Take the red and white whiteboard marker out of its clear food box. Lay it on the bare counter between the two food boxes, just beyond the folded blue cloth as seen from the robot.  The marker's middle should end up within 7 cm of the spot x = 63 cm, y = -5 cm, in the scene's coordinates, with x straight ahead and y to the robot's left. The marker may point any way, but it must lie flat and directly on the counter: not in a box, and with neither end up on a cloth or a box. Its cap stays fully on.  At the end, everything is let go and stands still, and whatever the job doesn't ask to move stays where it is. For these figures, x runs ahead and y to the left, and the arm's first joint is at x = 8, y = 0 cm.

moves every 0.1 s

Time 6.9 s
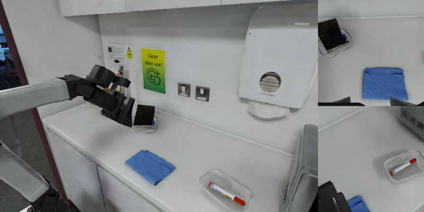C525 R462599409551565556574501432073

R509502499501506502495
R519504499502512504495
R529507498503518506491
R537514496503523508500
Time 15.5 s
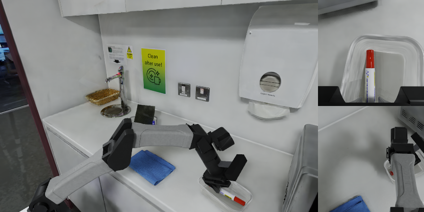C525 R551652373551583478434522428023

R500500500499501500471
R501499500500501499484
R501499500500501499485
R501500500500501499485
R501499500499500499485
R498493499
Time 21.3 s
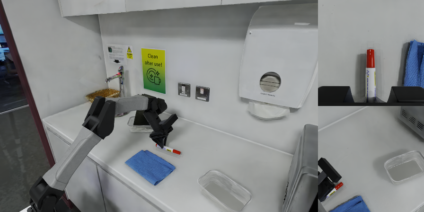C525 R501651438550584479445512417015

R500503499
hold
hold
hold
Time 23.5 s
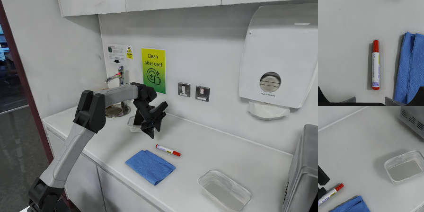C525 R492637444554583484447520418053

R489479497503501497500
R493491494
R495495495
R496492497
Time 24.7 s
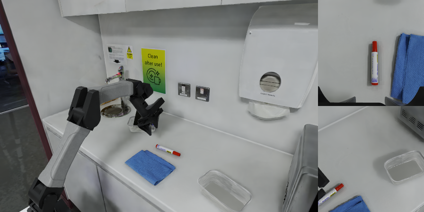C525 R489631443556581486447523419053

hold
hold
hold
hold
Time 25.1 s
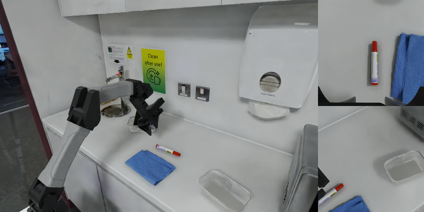C525 R489631443556581486447523419053

hold
hold
hold
hold
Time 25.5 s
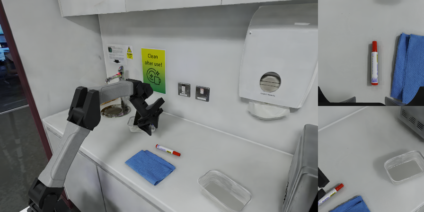C525 R489631443556581486447523419053

hold
hold
hold
hold
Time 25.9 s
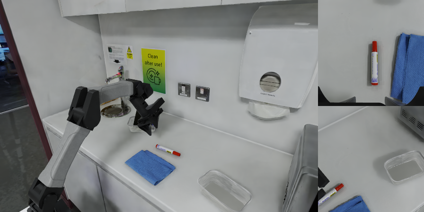C525 R489631443556581486447523419053

done
